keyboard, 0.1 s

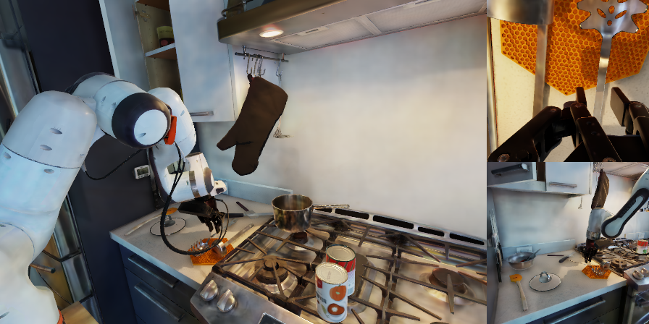R -166 509 899, 10 98 16, -89 2 46, 31. Camera 573, -2 25 97, 100 9 0

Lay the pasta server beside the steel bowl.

-
